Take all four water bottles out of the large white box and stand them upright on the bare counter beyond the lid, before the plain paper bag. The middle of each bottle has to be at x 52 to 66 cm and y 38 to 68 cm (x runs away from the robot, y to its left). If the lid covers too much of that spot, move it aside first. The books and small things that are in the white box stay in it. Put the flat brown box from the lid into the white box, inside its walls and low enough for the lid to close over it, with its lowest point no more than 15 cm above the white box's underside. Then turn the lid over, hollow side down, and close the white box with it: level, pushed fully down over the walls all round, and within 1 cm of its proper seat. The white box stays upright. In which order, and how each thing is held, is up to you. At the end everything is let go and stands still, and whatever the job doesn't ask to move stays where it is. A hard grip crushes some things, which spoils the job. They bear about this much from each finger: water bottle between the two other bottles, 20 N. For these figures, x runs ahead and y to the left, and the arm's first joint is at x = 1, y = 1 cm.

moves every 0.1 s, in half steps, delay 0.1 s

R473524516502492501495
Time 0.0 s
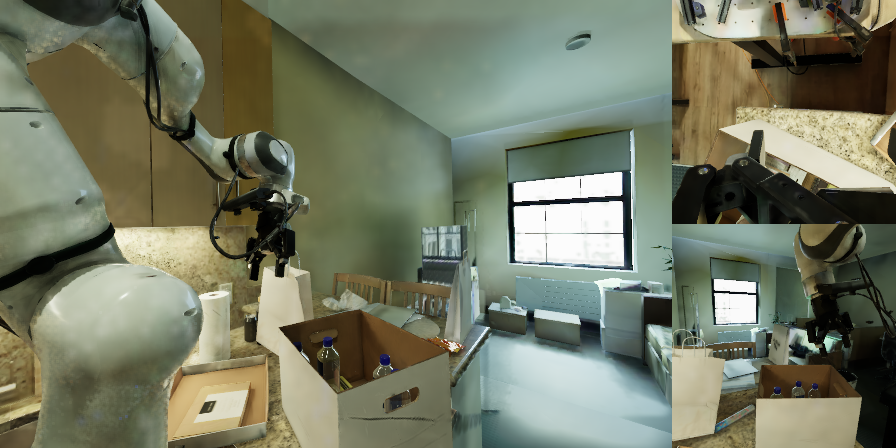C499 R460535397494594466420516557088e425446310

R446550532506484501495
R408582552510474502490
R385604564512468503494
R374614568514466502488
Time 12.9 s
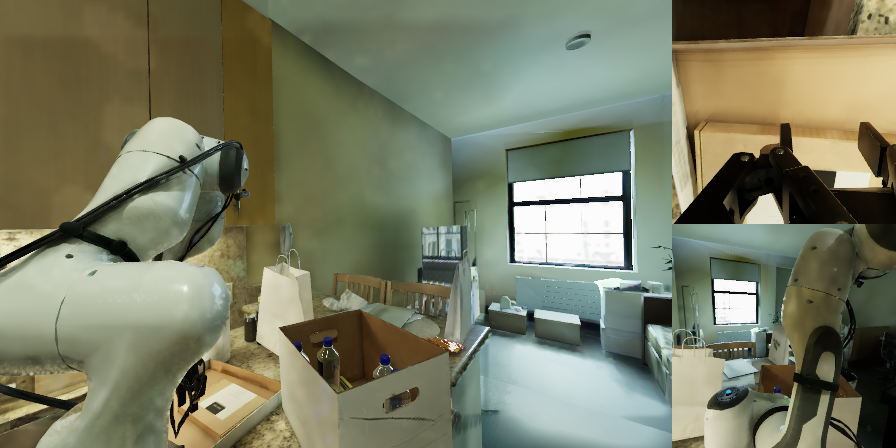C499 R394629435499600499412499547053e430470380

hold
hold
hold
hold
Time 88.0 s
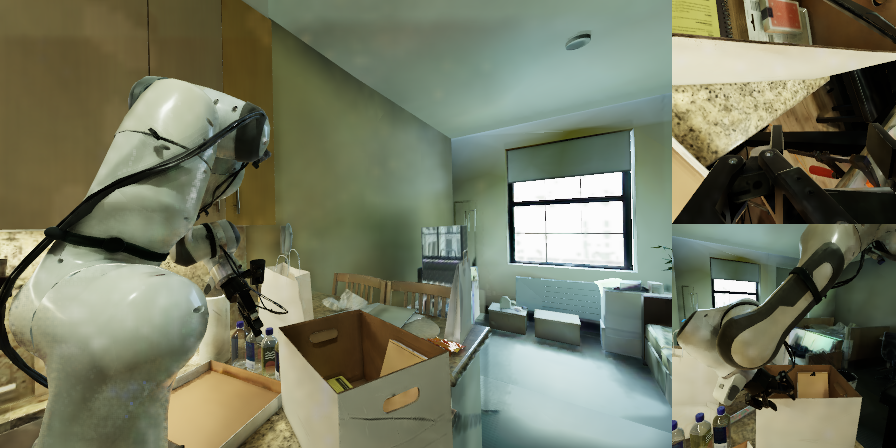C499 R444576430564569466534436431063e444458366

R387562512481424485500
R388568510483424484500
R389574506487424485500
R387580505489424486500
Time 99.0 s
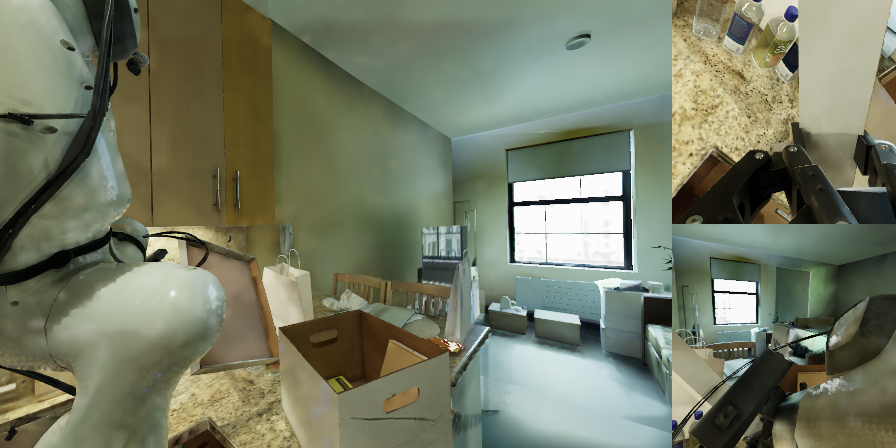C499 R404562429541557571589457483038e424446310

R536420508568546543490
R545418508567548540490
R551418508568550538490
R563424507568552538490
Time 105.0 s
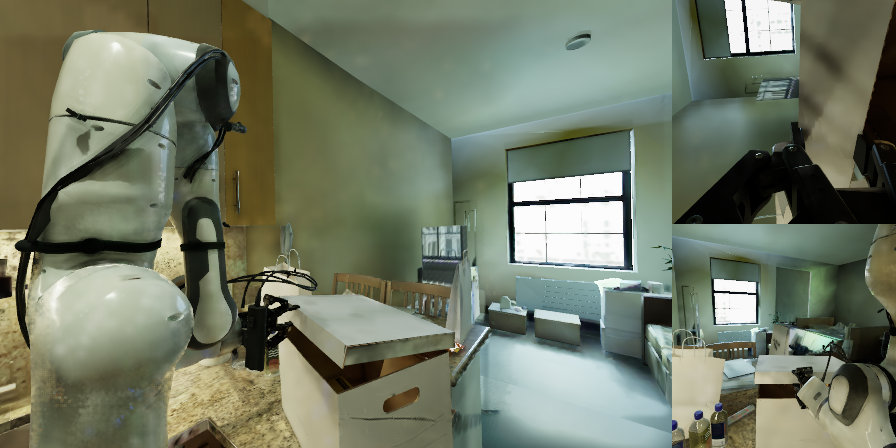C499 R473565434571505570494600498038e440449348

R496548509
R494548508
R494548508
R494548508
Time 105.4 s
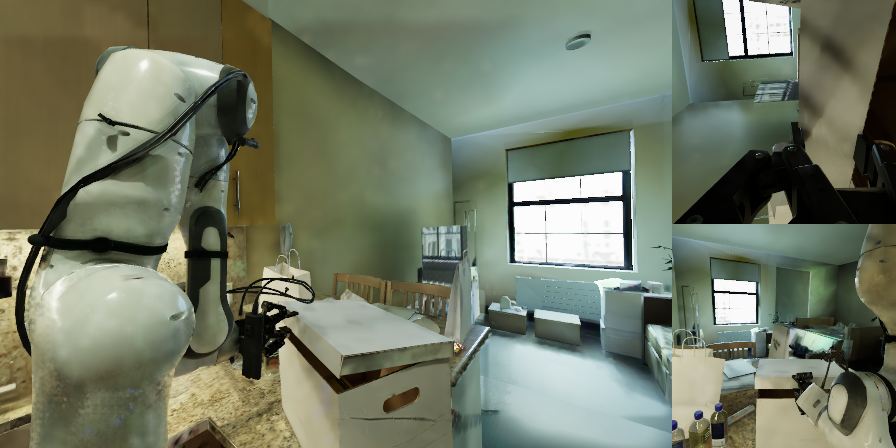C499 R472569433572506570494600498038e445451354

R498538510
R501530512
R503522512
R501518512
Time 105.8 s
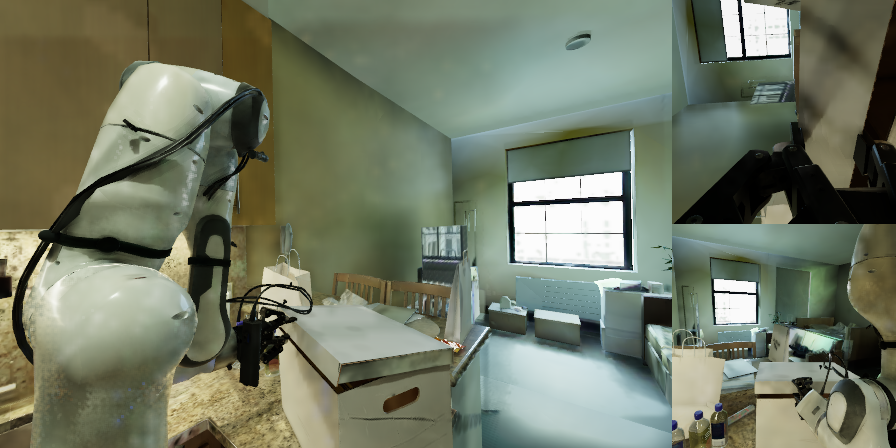C499 R472572433572506569494600497038e448454358

R501516512
R501514512
R502514510
R503510508
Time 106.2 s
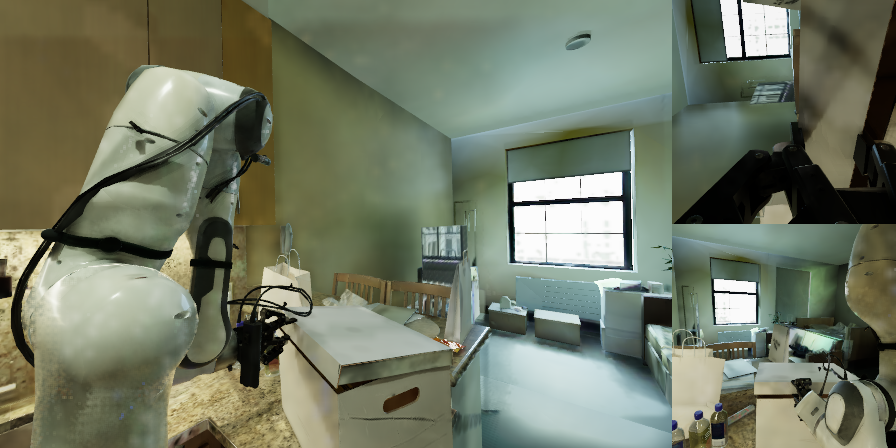C499 R472573434572506569494600497038e449455360

R503506503
hold
hold
R498496499
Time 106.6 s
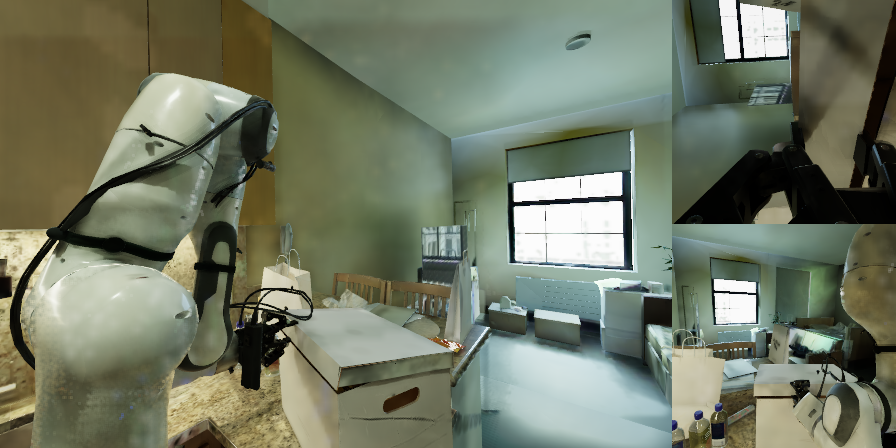C499 R472575435572507569494600496038e450456362

R498494499
R498494499
R500496500
R501496498
R501496498
R501496498
R501496498
R501496498
R501496498
R501496498
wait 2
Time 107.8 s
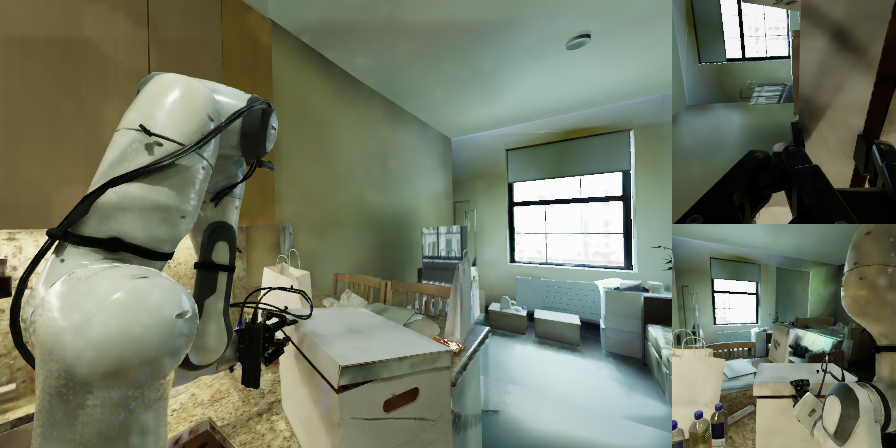C499 R472574435572506569495600497038e450456362

hold
R499502497
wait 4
R498498499502500501514
R498494499502500501508
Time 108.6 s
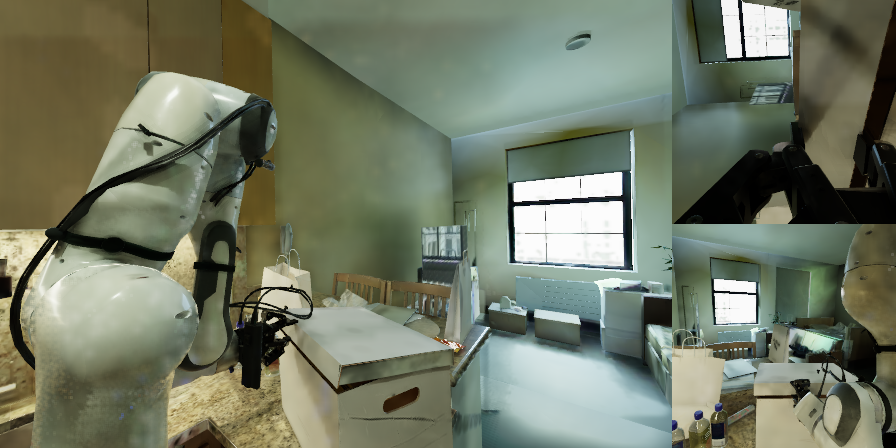C499 R472574435572506569495600497038e450456362

R498490499502500501517
R498488499502500501511
R492492494499500502508
R483498490
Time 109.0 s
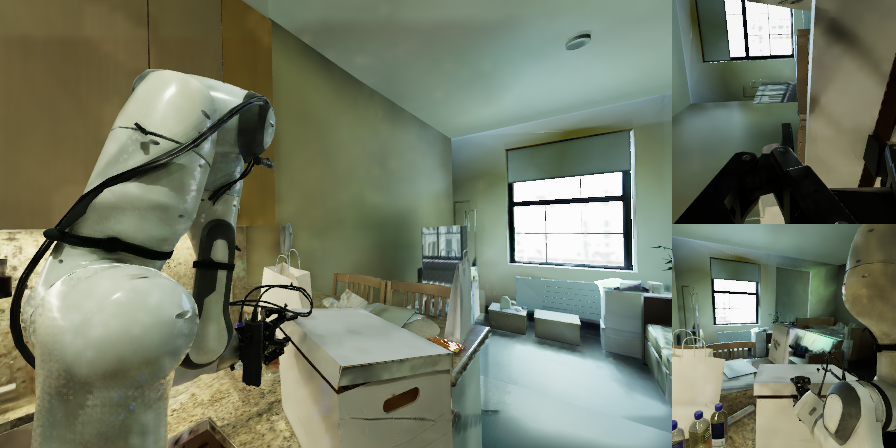C499 R472572435572504569496600498055e449455361

R476504485
R475506482
R477508483
R481506485
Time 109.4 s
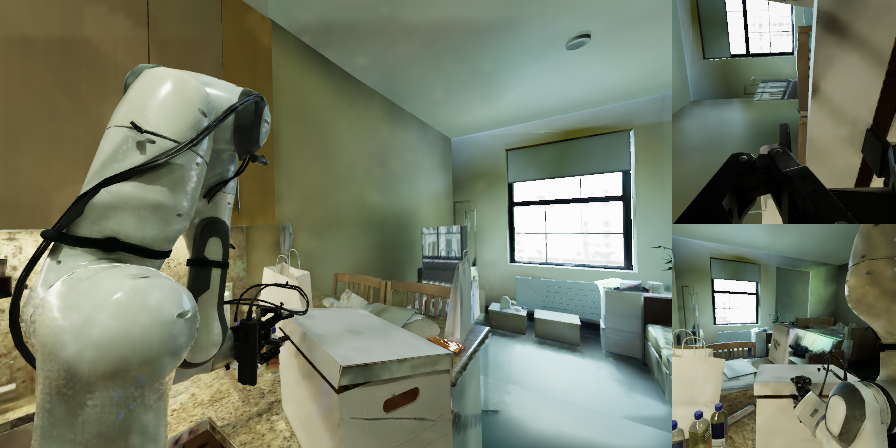C499 R469571433571505570496600497054e447454360

R488512488497502505500
R495518491498502510500
R501534494493504515500
R502546496491504520500
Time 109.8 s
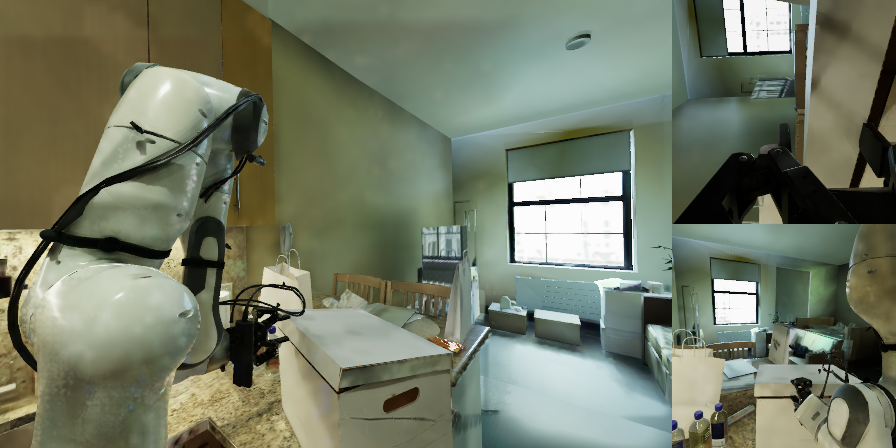C499 R467572433571506570495600496054e447454360

R505554498490504526500
R511560501488506530500
R499556502491504529500
R485550504494504523500
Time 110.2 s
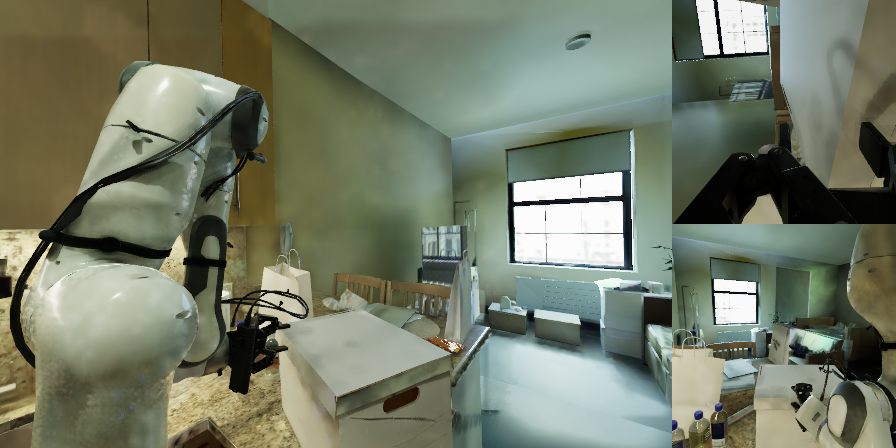C499 R467579431570518569486598489054e447454359

R465538508496506518500
R448530511498508514500e499516530
R436520528499516513510e495522540
R430510543499524511510
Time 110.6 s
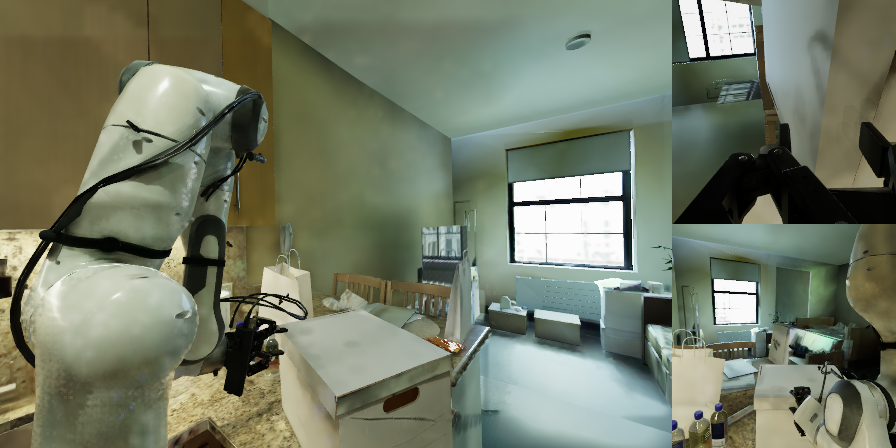C499 R463581432570521568482598488055e446454359

R435504551498526508514
R443502553497528507506
R466512535496522505505
R485520517494518504500
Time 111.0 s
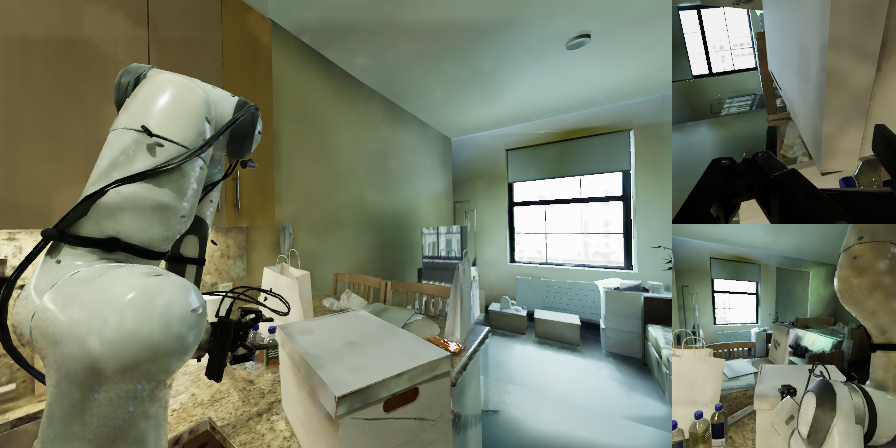C499 R453577439575522563479597492070e443455362

R499528502494514504500
R504528495494512504500
R504524495495510502500
R504522495497510503500
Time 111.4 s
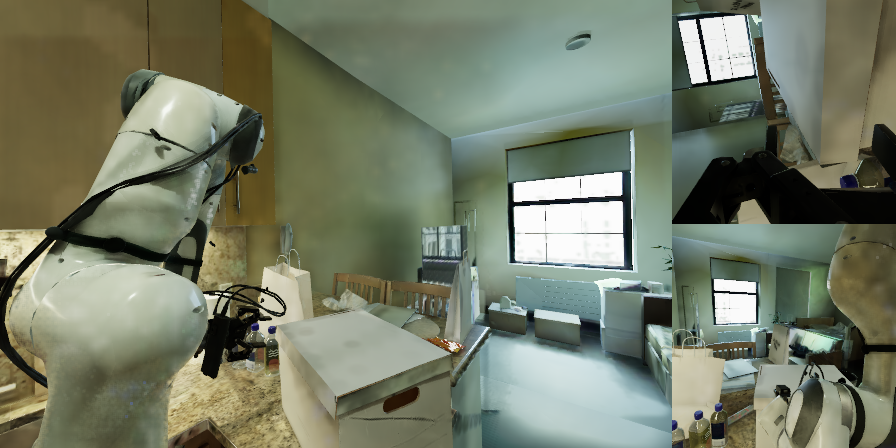C499 R452578441576523560478597492070e444457364

R501520498497508503500
R500516500
R500510500
hold
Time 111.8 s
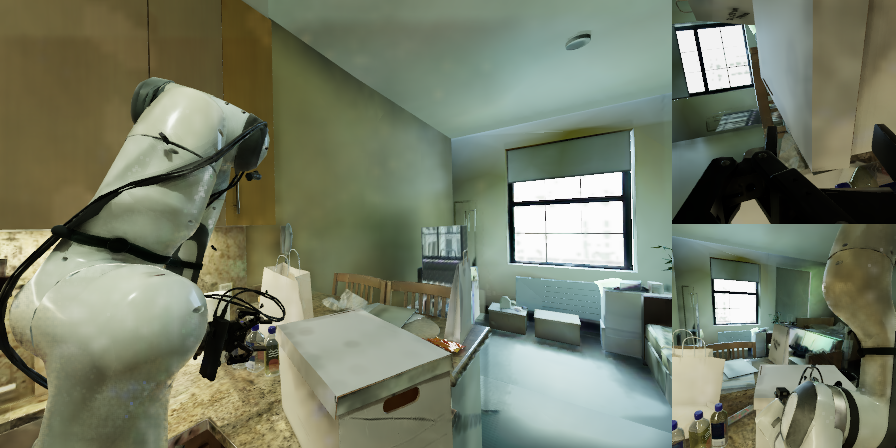C499 R452581441578525557476597491070e445459367

hold
R503494499
R503494499
R501494498
R500494500
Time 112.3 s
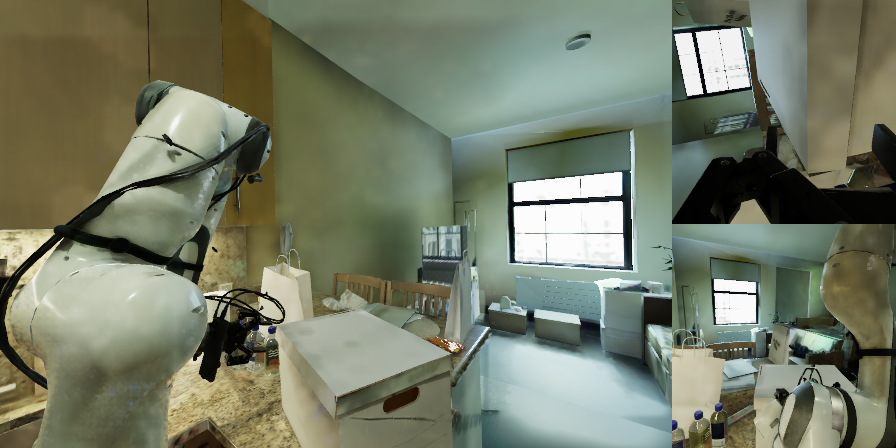C499 R452581441579525557476597491070e446459368

R500494500
R501494498
R501494498
R501494498
R501496498
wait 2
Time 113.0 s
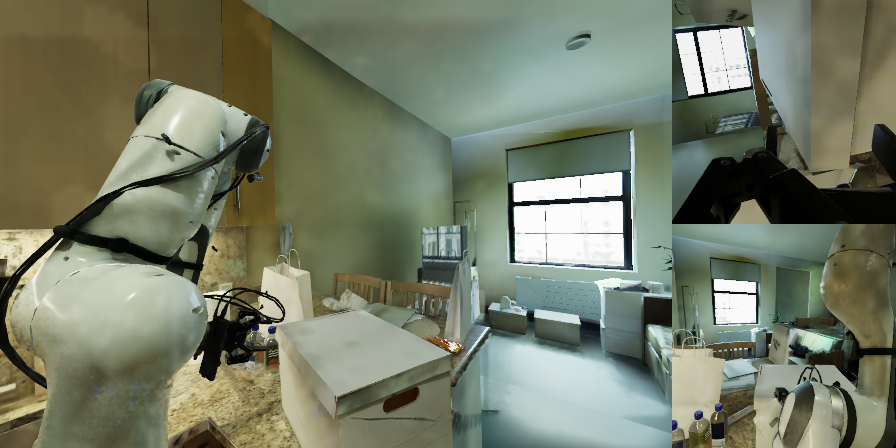C499 R452580441579524557476597491070e446459368

hold
hold
hold
hold
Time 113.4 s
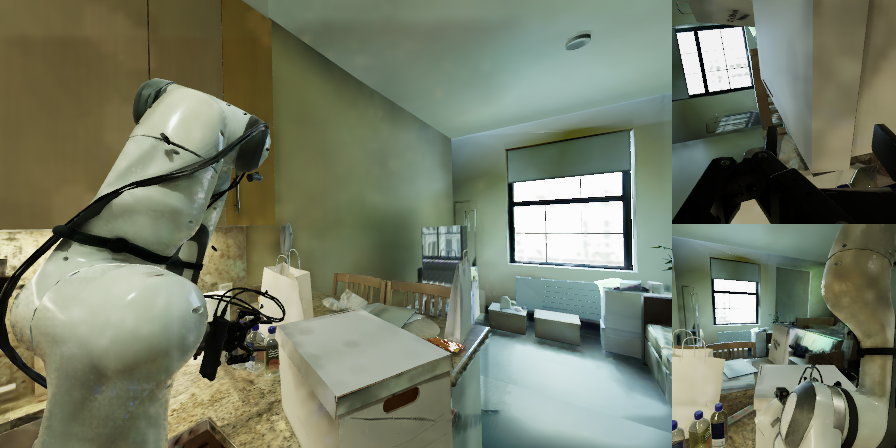C499 R453580440579524557477597491070e446459367

hold
hold
hold
hold
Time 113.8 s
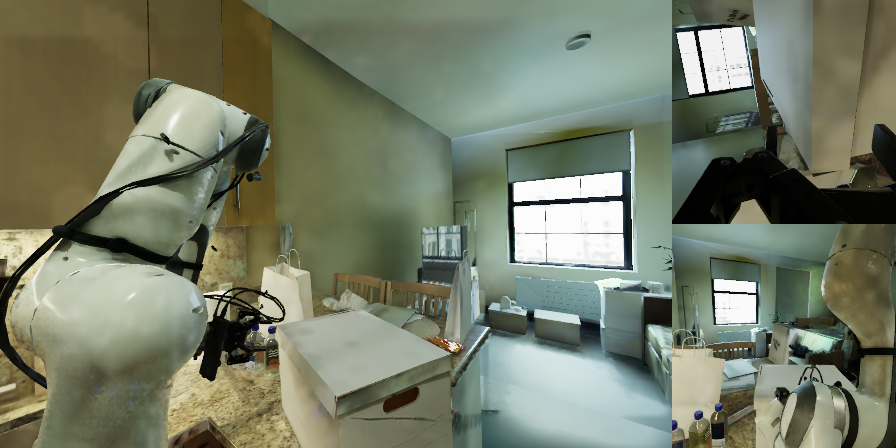C499 R453580440579524557477597491070e446459367

hold
hold
hold
hold
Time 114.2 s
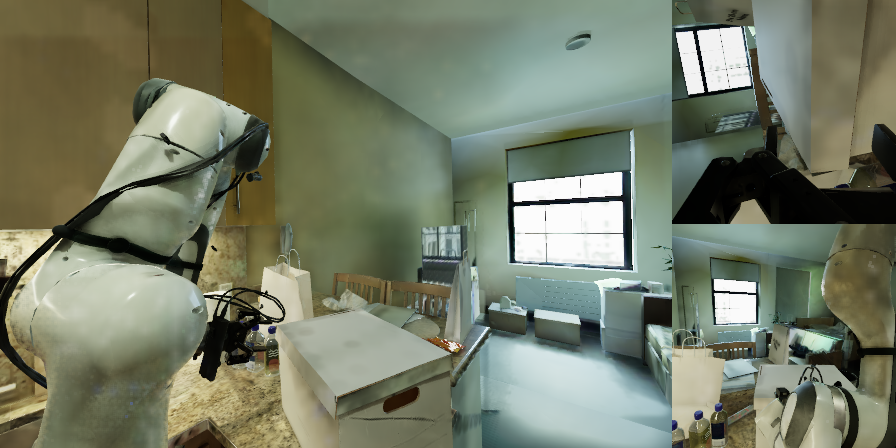C499 R452580440578524557476597491070e446459367

hold
hold
hold
hold
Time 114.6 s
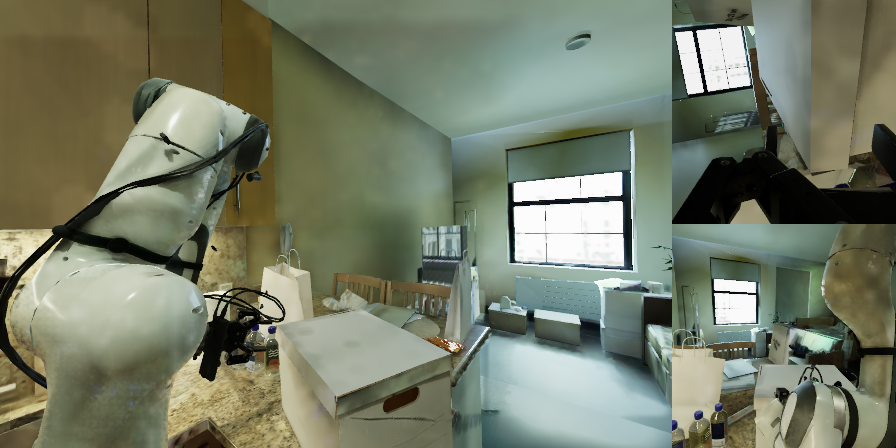C499 R452580440578525557476597491070e446459367

done
